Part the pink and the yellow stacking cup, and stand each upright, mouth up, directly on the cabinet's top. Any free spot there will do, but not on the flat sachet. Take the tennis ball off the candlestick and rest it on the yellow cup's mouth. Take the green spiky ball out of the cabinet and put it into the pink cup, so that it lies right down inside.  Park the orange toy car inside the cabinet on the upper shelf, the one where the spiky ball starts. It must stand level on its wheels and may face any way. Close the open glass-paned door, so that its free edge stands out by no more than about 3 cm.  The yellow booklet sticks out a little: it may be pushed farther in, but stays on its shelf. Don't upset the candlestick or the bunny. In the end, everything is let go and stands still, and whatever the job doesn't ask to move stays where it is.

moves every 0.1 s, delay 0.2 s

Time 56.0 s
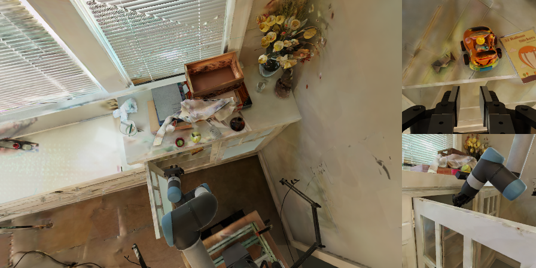C573 R450852303491577563599503511005

R467455452492518500500
R458470447492518500500
R454479446492518500500
R449490446493517501499
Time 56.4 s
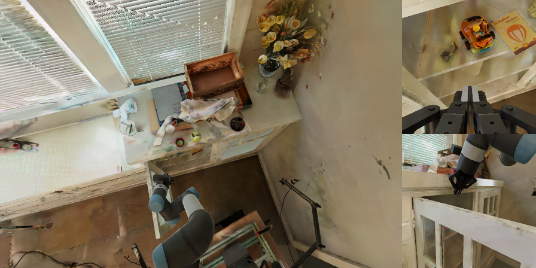C573 R438835286504583556599503488001

R447494447493517501499
R448498449494515501499
R450498451494515500499
R462507461495512500499
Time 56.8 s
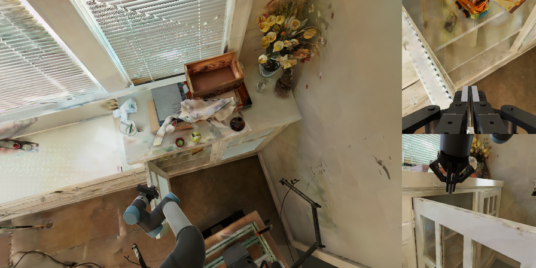C573 R419832266515587546594502466001

R472518470496509500499
R488531484497505500499
R497537492
R504536499
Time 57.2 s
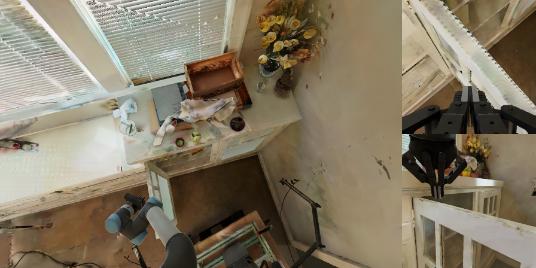C573 R407836254519590540589501455001

R504532500
R503520501
R503511500
R502504501
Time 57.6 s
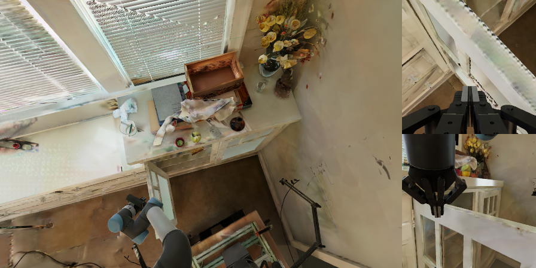C573 R408846254520590539589500454001

R502504500
R501503501
R502504500
R501503500
R501502500
hold
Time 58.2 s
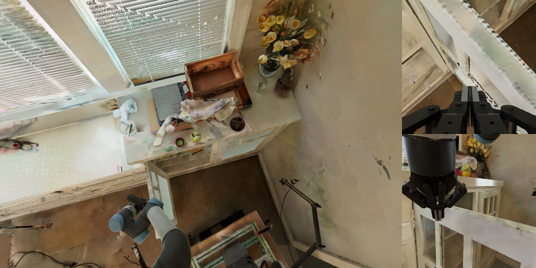C573 R408847254520590539589500454001

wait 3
R508500502
R515500504501499500499
R528500508502496499499
R536498511503493499499
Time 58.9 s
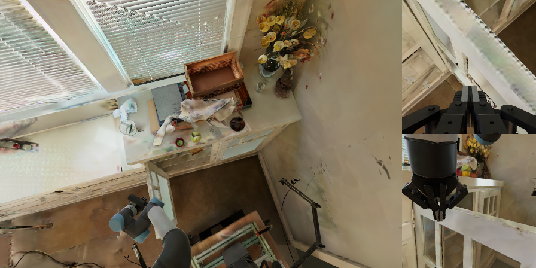C573 R411847254520590539589500455001

R546497518505490498499
R551496523506488498499
R552496530507487498499
R551496534506487498499
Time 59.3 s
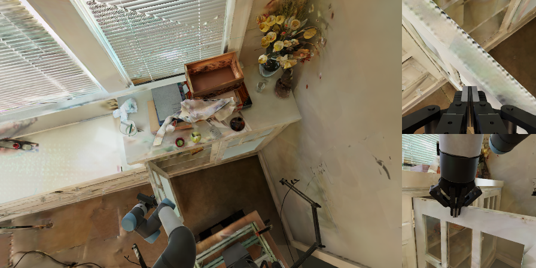C573 R427848260517587546594499465001

R547496540506487499499
R544498542506487499499
R539499546507487499499
R536499548507487499499
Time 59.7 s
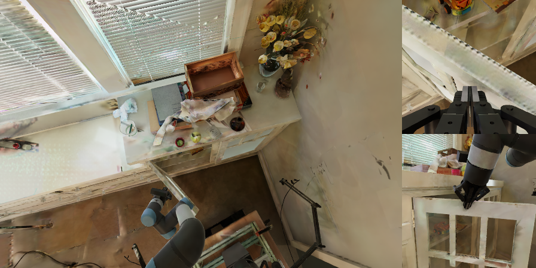C573 R444847273510583554598500482001

R530499551506487499499
R527500552506487500499
R519500550506488500499
R515500548506489500499
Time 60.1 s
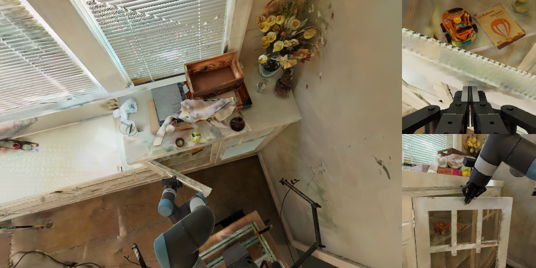C573 R456847291501579562600500499001

R509499545505490500499
R507500542504491500499
R503500537504492501499
R501500534504493501499
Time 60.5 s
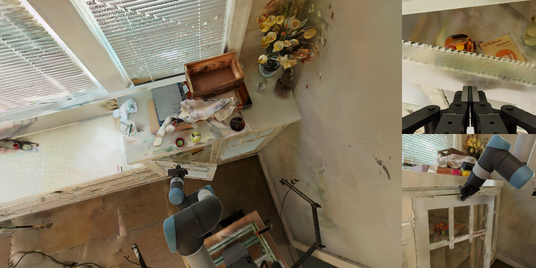C573 R460847308492574566599500512001

R500499530503493501499
R499499527503494500499
R498499522502495500499
R497500518502496500499
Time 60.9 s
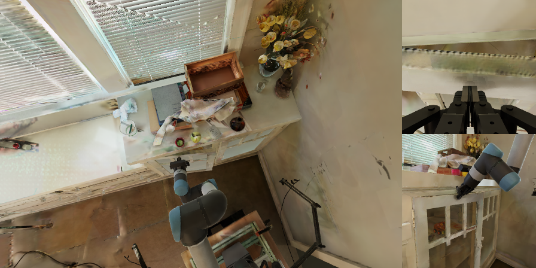C573 R461847319485572568598500521001

R498500514501497501499
R498500511
R499499507
R499499503
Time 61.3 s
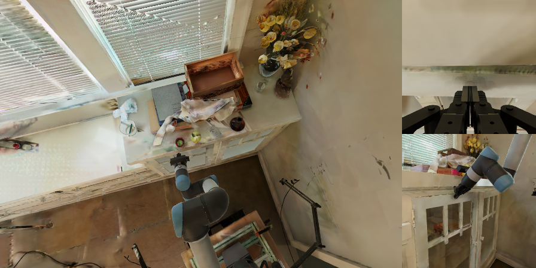C573 R460847325482570569597500525001

hold
hold
R505495492501502500540
R510489483501504500540
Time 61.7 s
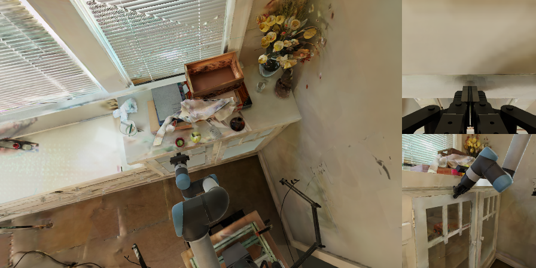C573 R460847326482570569597500525001

R519479470501507500540
R523472462500509500540
R526469457501511500540
R525468458501511500540
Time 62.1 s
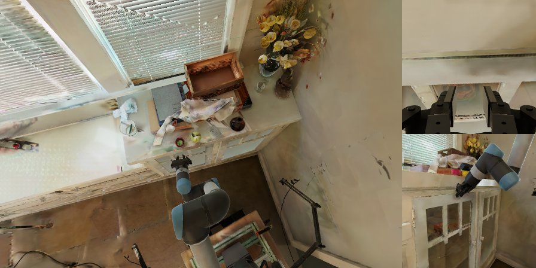C573 R466842316488570570598500517038

R519474467501508500535
R514479475501506500523
R506488488501503501511
R502492495
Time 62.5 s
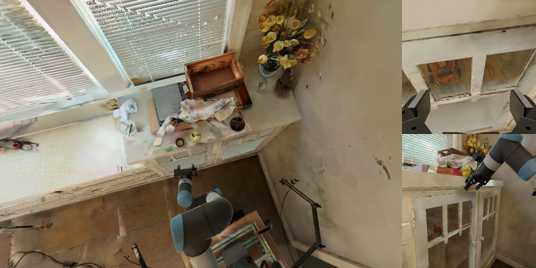C573 R474835304496570571600499507079

R498496501
R499496501
R499496501
R499497500
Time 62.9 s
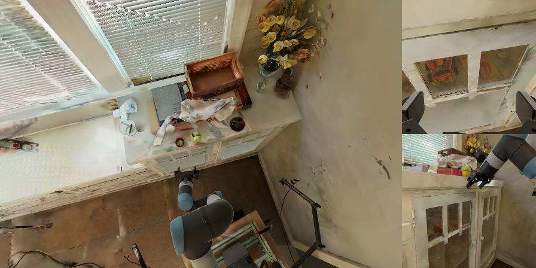C573 R475833302497570571600500505085

hold
hold
hold
hold
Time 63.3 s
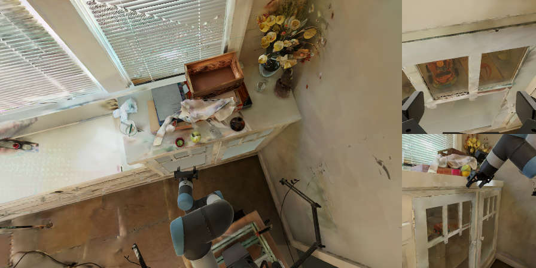C573 R475832302496570572600500505085

hold
hold
hold
hold
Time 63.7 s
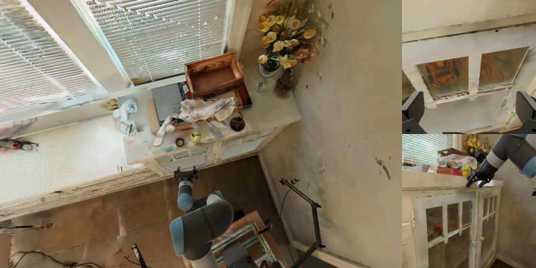C573 R475832302496570572600500505085

hold
hold
hold
hold
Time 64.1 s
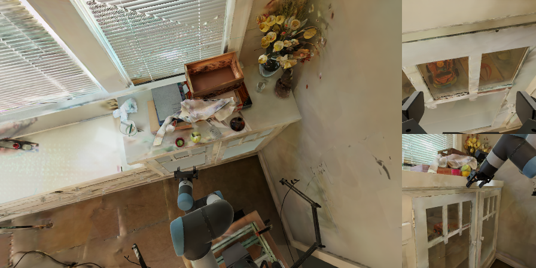C573 R475832302496570572600500505085

hold
hold
hold
hold
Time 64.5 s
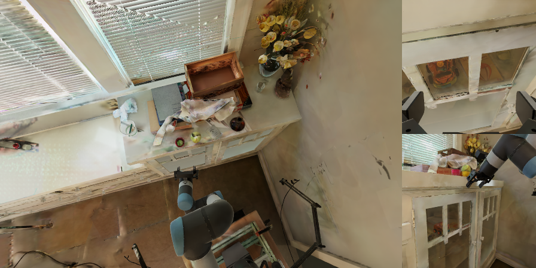C573 R475832302496570572600500505085

done
